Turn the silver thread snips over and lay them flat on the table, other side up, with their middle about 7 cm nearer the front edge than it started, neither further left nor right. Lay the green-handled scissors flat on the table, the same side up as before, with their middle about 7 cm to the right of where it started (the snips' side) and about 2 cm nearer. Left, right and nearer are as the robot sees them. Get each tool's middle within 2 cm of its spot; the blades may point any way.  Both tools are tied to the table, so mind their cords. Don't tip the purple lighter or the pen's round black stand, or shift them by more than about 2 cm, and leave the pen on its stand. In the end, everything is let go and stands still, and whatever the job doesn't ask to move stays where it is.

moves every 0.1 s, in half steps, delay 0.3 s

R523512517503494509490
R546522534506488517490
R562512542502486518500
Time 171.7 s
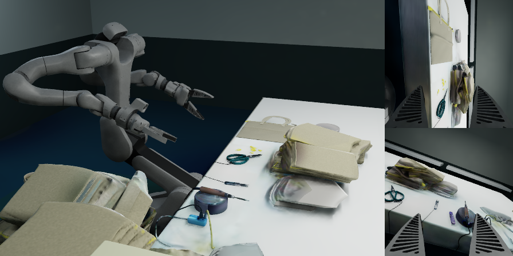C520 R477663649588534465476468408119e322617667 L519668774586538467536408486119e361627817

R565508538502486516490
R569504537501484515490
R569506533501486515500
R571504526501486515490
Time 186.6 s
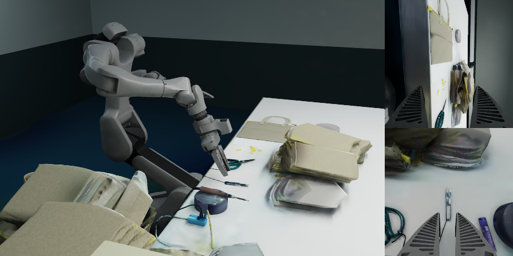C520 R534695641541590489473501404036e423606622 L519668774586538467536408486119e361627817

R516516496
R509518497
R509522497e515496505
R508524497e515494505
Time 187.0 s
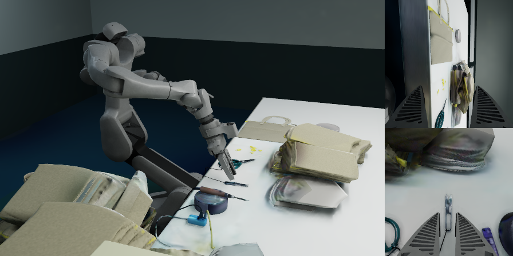C520 R540698639541590489473501404036e428607624 L519668774586538467536408486119e361627817

R518504496
R515502495
R509508495500502500495
R505512496500500500495
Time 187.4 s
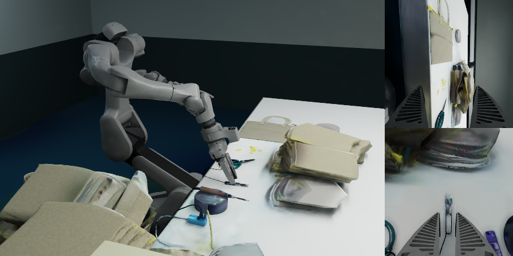C520 R541702639541591489474500403036e430607625 L519668774586538467536408486119e361627817

R504514499500500500494
R503516497
R503510497
R499506498498500501494
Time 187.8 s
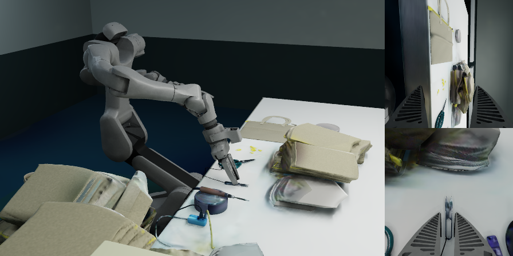C520 R542703638541591489474501404030e431607626 L519668774586538467536408486119e361627817

R499504498498500501495
R500504500500500500494
R498504501500500500494
R498504501500500500494
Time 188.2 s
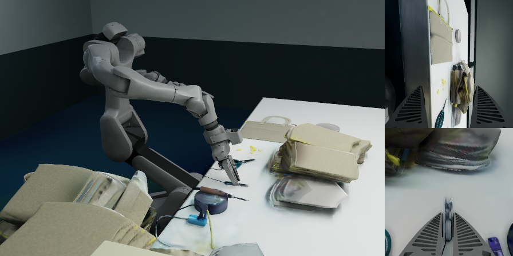C520 R543704638541591489473500404021e432607626 L519668774586538467536408486119e361627817

R499504498500500500495
R499502498500500500495
R498502501500500500495
R500502500500500500495
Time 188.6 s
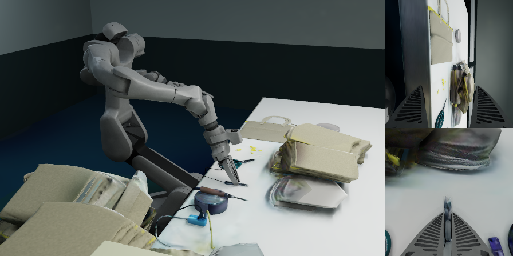C520 R543704638541591489473500404014e432608626 L519668774586538467536408486119e361627817

R500500500500500500495
R500500500500500500495
R500500500500500500495
R500500500500500500507
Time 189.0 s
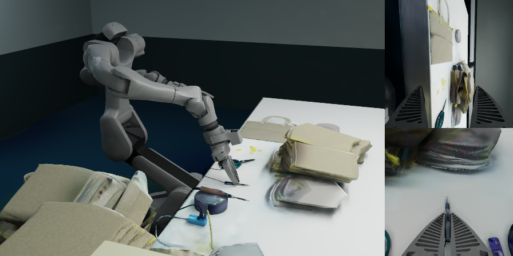C520 R543705638541590489473500404010e432608626 L519668774586538467536408486119e361627817

hold
hold
hold
R499474503504500499500 L504502471497510499495
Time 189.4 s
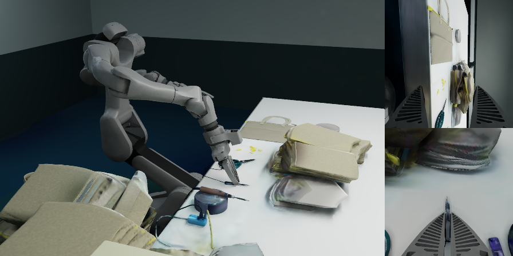C520 R543705638541590489473500404010e431608626 L519668774586538467536408486119e361628817

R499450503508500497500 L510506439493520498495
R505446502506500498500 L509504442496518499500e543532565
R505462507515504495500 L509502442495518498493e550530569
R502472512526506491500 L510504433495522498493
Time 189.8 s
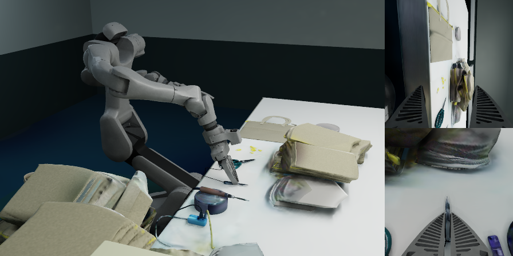C520 R542703638541591490473502404010e431607626 L519669771585538463535407486115e363629819

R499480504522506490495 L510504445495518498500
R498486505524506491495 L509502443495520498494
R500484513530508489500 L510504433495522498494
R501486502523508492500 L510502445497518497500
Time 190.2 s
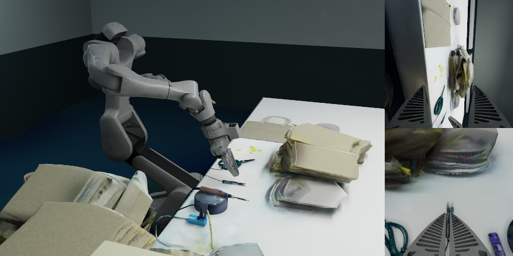C520 R542696640545589501471516406000e425605623 L521670758579535450532406485106e373638830

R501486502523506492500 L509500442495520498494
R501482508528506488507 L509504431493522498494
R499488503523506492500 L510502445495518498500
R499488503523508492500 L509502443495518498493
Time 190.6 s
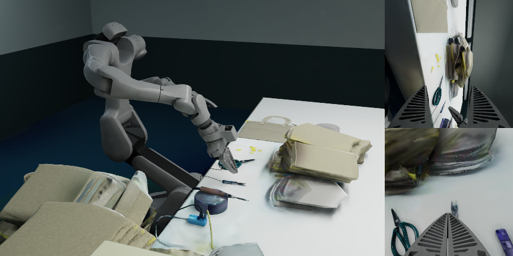C520 R542694642550585514469533411000e419606621 L523671747573532439529406485099e382644833

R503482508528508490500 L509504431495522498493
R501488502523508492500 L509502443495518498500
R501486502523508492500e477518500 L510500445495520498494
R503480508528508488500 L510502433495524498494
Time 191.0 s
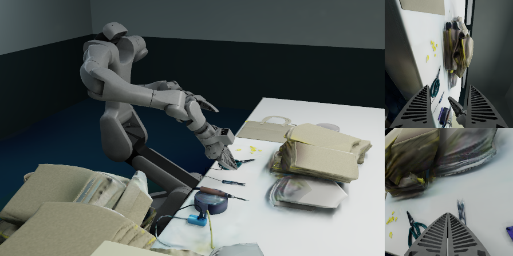C520 R541692645557577529469553421000e413608620 L525672733563529427526405485086e396651836

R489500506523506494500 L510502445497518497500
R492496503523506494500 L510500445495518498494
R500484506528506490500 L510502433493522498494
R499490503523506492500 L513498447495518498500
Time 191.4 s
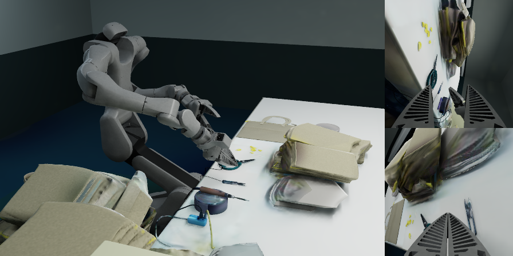C520 R542689646563569537469565431000e409610620 L526673724554526420524404485080e408656836

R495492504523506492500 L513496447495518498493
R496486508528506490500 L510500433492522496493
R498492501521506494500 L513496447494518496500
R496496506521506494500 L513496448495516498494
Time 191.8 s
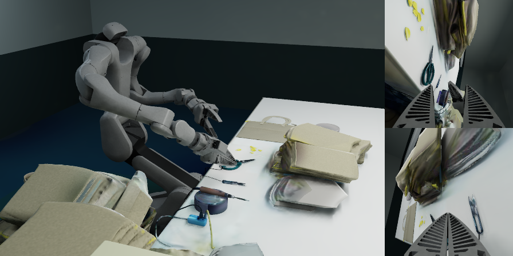C520 R541687648568557545471578444000e406613620 L527674712543522412522403486072e422660835

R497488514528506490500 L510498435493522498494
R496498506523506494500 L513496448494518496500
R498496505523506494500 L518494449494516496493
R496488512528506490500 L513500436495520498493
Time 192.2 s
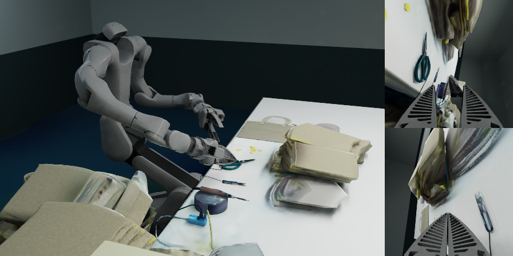C520 R541683650574542552476590463000e404616621 L528676698528518406519403487060e439661830

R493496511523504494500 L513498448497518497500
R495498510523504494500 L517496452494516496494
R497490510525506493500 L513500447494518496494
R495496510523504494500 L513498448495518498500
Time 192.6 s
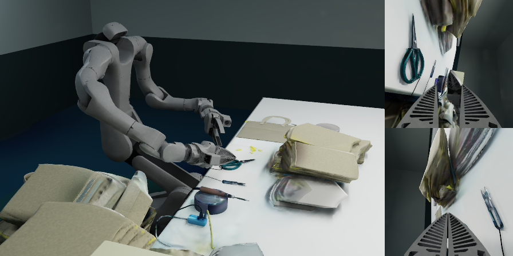C520 R541682651578530555479595477000e403619622 L530676688518514403517402489053e453660825

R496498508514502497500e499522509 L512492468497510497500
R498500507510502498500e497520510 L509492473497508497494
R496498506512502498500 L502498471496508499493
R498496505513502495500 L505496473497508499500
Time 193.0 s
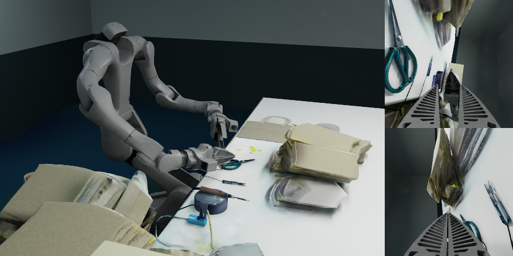C520 R540680652581518556484598492000e404623624 L532677679507511401514401490047e467657818

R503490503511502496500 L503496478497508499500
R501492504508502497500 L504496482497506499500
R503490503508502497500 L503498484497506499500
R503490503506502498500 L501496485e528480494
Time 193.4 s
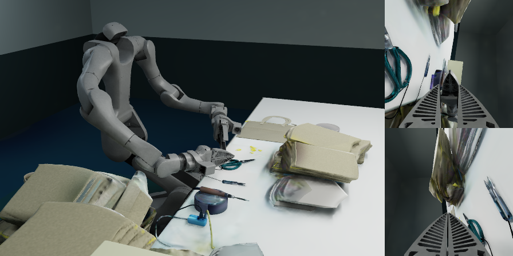C520 R539680653582512556486599500000e404627625 L533677674502509400513401491040e474654813

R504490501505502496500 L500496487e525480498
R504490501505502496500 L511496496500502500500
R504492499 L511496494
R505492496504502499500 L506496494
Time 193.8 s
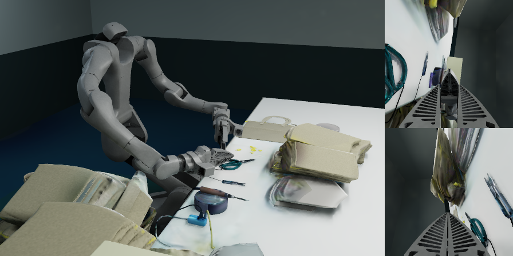C520 R539679654583508555487599505000e404628626 L532677670498508400512401492040e480650810

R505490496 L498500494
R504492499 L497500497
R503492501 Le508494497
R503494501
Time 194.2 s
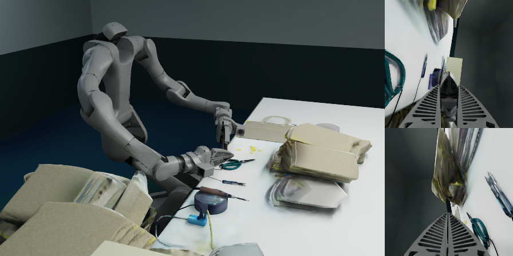C520 R539679654583507555487599506000e404628626 L534677669497507400512401492040e483648809

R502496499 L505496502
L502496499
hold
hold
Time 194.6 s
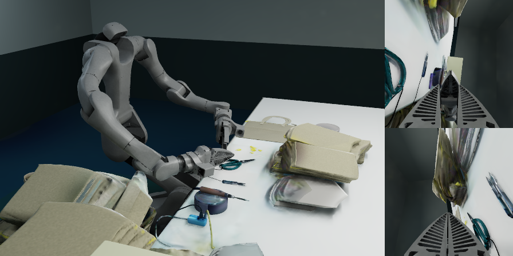C520 R539679654583507555488599507000e404628626 L533677669496508400512401492040e483648809

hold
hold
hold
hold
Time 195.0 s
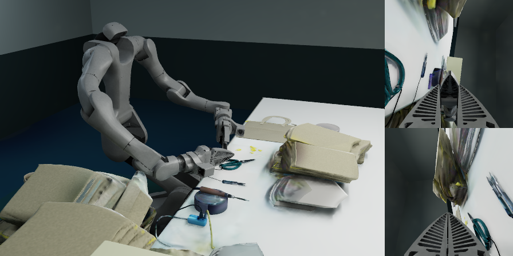C520 R539679654583506555488599507000e404628626 L534677669497507400512401492040e483648810

hold
R495504498487496505514
R492510495472492510506
R492506490464492511500
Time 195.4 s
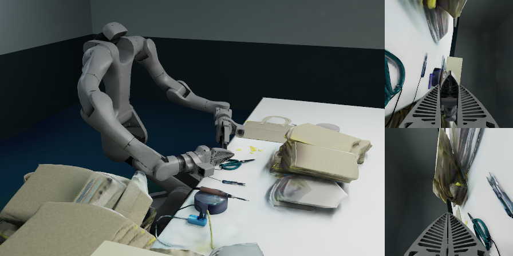C520 R539679654583506555488599507000e403627625 L534677669497507400512401492040e483648810

R493502488463494509500
R491504488465494508508
R493504486465494510508
R493506488464492511507
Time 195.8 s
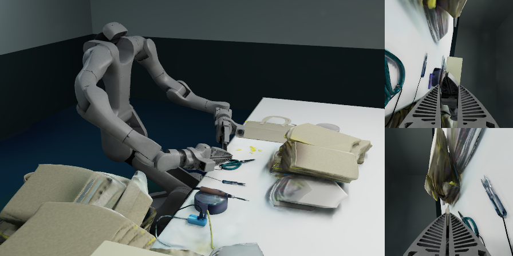C520 R537681654579523556480597488002e401623623 L534677669497507400512401492040e483648810

R493504488463492509500
R493502488465494508506
R493504488465494510505
R494504489464492511506
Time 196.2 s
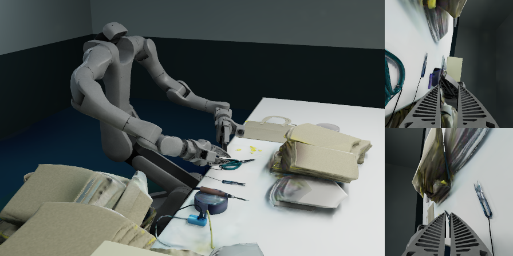C520 R535685652573545552473588461011e398615620 L534677669497507400512401492040e483648810

R494502489464492511500
R493502492465492510505
R493504492465492510500e510500498
R493504492465492510506e515502501
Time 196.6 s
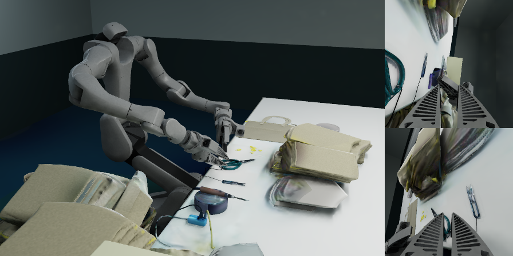C520 R532687650565563542468573439018e398612619 L534677669497507400512401492040e483648810

R477528502467490514500
R483518500466490512506
R492506496466492512500
R492504496466492512505
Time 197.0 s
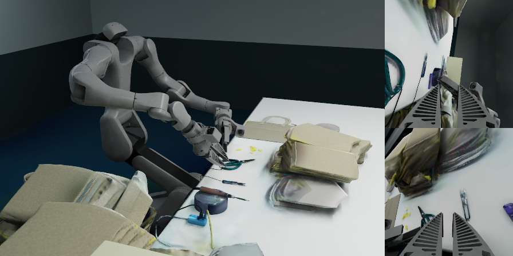C520 R530689648557577527467553422024e401610619 L534677669497507400512401492040e483648810

R493504498465490510500
R495504504479492506500
R495506504483494506500
R492510495477494508500
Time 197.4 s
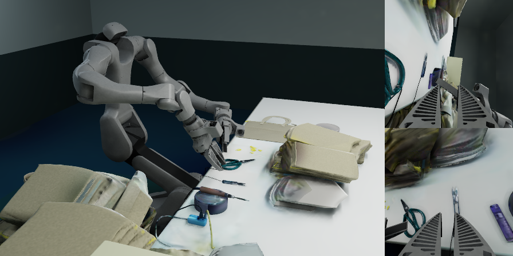C520 R528690645549586510467529410029e406610619 L534677669497507400512401492040e483648810

R493508498477494508500
R493506498477494508507
R493506498476494509507
R494506500477492508500
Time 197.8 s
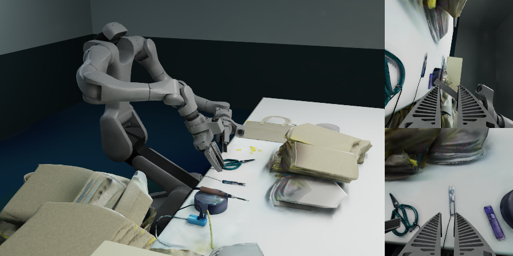C520 R527692645545589500469515406029e412611620 L534677669497507400512401492040e483648810

R497504503489494504500
hold
hold
hold
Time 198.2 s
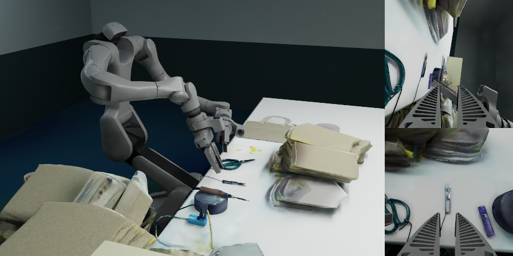C520 R526693645541591490473501404035e417611621 L534677669497507400512401492040e483648810

R521514493
R545526488
R533520492
R528520494
R533524490500502500500e529492509
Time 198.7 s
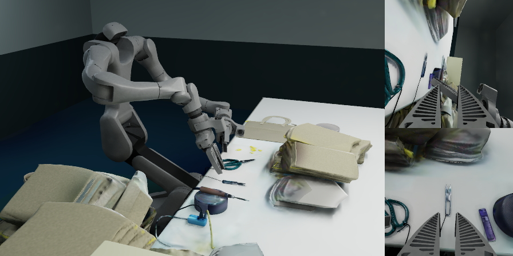C520 R530695643541591489473500404035e420612622 L534677669497507400512401492040e483648810

R531524491e531490508
R533496490
R521504494
R515514495
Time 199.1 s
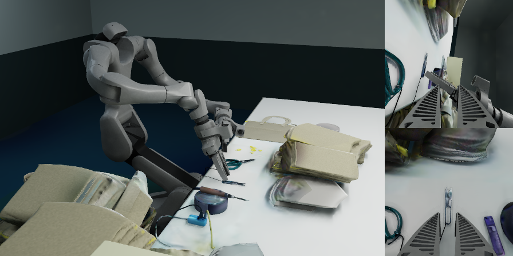C520 R535700642540591489473500404035e425612625 L534677669497507400512401492040e483648810

R513516495
R509518497
R506516498e509490501
R503514497500502500495e506488500
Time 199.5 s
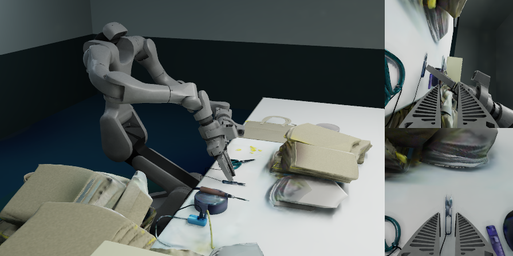C520 R539701641541591489473500404035e428612625 L534677669497507400512401492040e483648810

R515498495499502498495
R511506496500502500495
R508510497
R504506499
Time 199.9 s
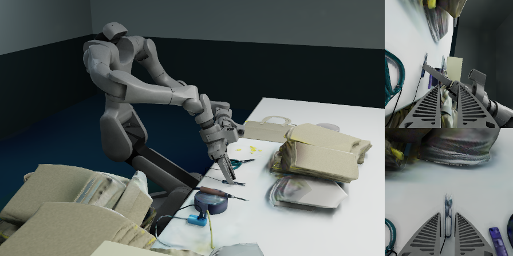C520 R539704641540591488473500404031e429611626 L534677669497507400512401492040e483648810

R499504498
R499504498
R499504496
R499504496
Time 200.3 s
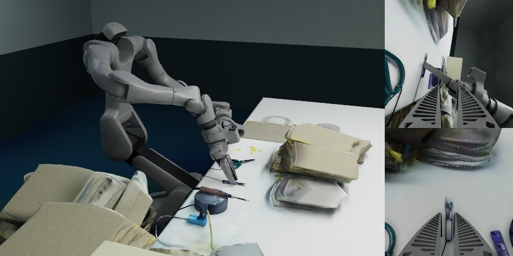C520 R541705641540591488472500404028e430611627 L534677669497507400512401492040e483648810

R499504498
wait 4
R500502500
R500502500499500498495
R500502500499500498495
R497502499500500500494
R499502498500500500494
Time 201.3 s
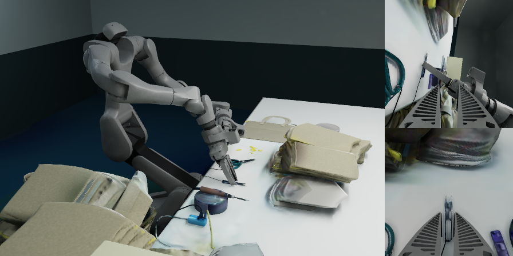C520 R541705641540591488472500404025e430611627 L534677669497507400512401492040e483648810

R499502498500500500494
R499502496500500500494
R499502496500500500494
R499502496500500500495
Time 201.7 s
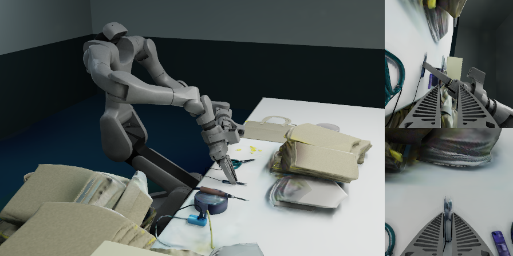C520 R541705641541591488472500404017e430612626 L534677669497507400512401492040e483648810

R497502499500500500495
R497500499500500500495
R497500499500500500495
R498502501498500501495
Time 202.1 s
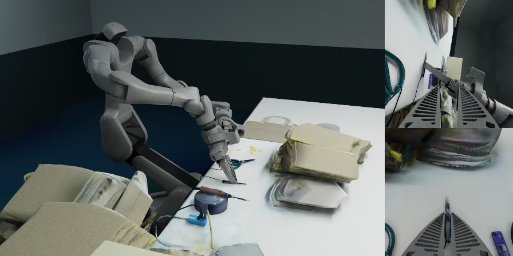C520 R541705641541591489472501404010e430612626 L534677669497507400512401492040e483648810

R500500500498500501507
R501500502
hold
hold
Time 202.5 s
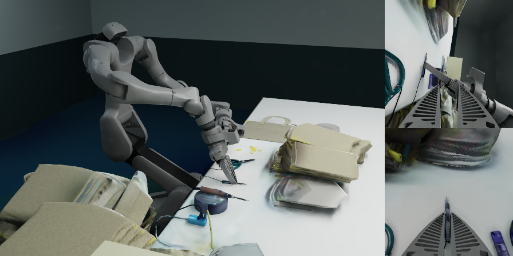C520 R541705640541590488472500404010e430612626 L534677669497507400512401492040e483648810

hold
R499472503506500500500
R499442504510502498500
R508446504507502495500
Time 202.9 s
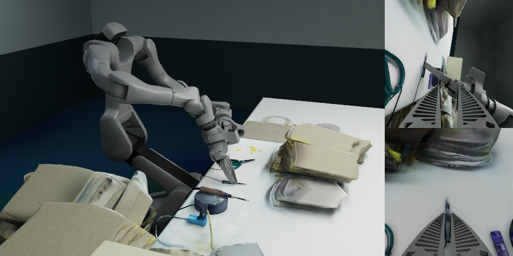C520 R541705640541590488472500404010e429611626 L534677669497507400512401492040e483648810

R510464509517502489500 Le509490501
R505472515531506487500 Le511490502
R502474510538510486500 L508498504
R502478512538510486500
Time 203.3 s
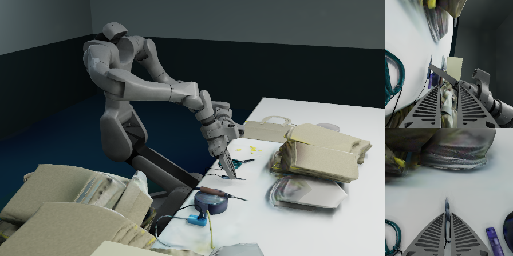C520 R540699641542591493471505404010e427609625 L533677669496507400512401492040e483648810

R502478510537510485500
R503478508537510485500
R503480508536510487500
R502478506536510487500
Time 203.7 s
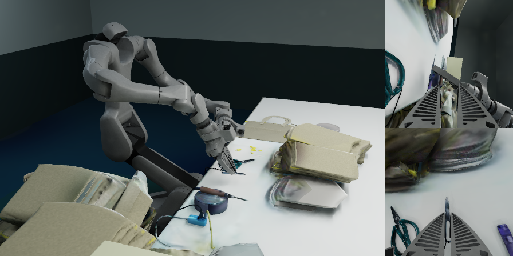C520 R540695644550586513468532411010e418609621 L534677669497508400512401492040e484647810

R505476507537510485500 L500502500
R504476505537510485500
R504478505537510485500 Le509490501
R504478505537510485500 Le509490501
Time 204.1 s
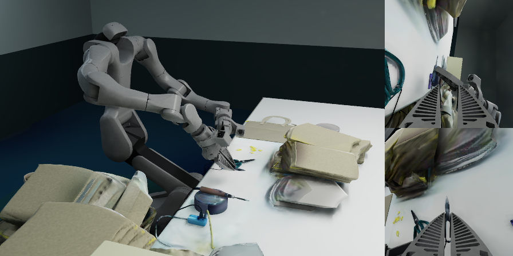C520 R540691647560573533467559426010e409611620 L534677669497507400512401492040e484646810

R502478506536510487500 L508498504
R503480508536510487500
R502482510538508486500e488532509 L496502499
R497486510536508487500e491536512 L496500499
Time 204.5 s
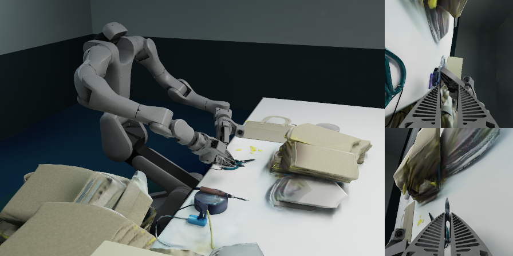C520 R540688649568559545470577444010e404614620 L534677669497508400512401492040e485646811

R495490515538508488500 L497502499
R497486516538508488500
R500482513534506488500
R498488513528506490500
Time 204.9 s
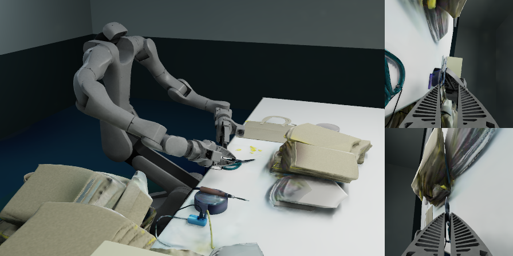C520 R540684650576539553475591468010e402619622 L534677669497507400512401492040e485646811

R500490511524506491500
R501494508515502495500
R502492506513502495500
R503484508519504493500
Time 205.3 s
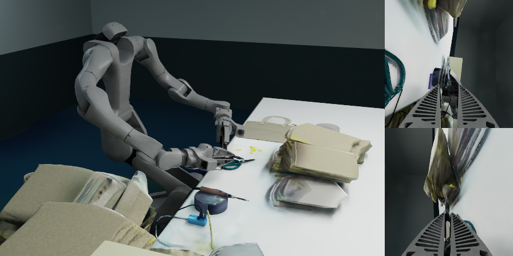C520 R539681652581521555482598490010e402625624 L534677669497508400512401492040e485645811

R502486510523504492500
R499490509519502493500
R500494506509502497500
R503494503 Le506492500
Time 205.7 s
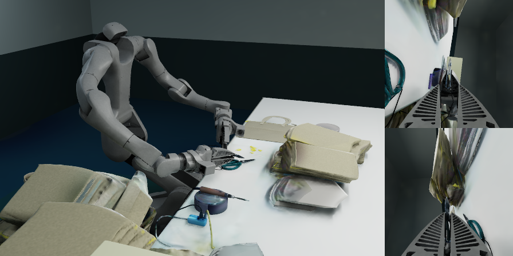C520 R539680653583511555486599501010e403628626 L534677669497507400512401492040e485645811

R504492501 Le506492500
R504492501 L503498503
R504492501
R504494499 L497502499
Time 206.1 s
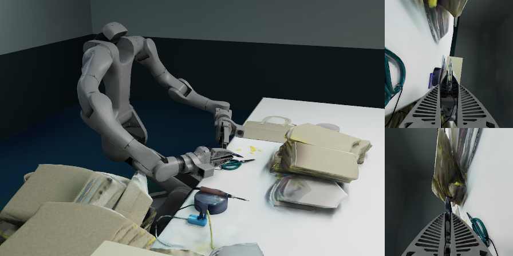C520 R539680654583507555488599507010e403630627 L534677669497508400512401492040e486645811

R504496499 L497502499
R502496499
hold
hold
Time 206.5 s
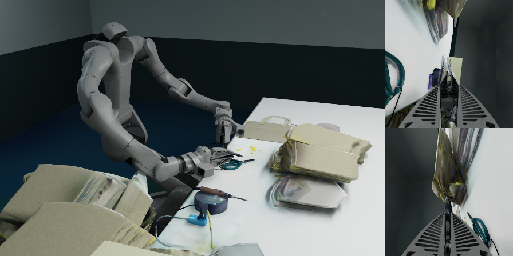C520 R539679654583506555488599507010e403630627 L534677669497507400512401492040e486645811

hold
hold
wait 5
L498502484
L498502471
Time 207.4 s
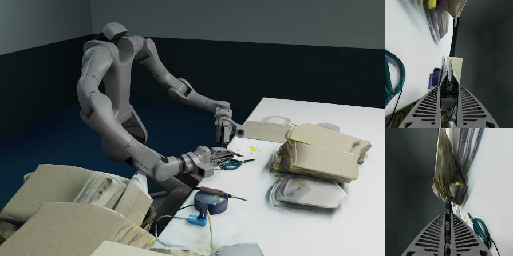C520 R539679654583506555488599507010e403630627 L534677669497507400512401492040e486645811

L497502474
L498502477
L498504477
L497502480
L498502482
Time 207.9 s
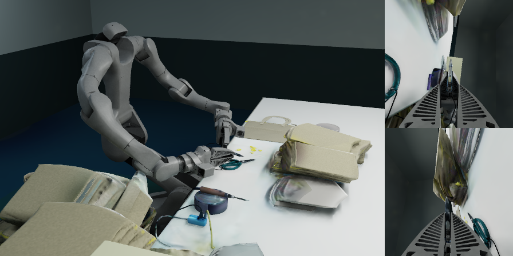C520 R539679654583506555488599507010e403630627 L533677665497507400512401492040e486645809

L497502486
L498502488
L498504490
L498504490
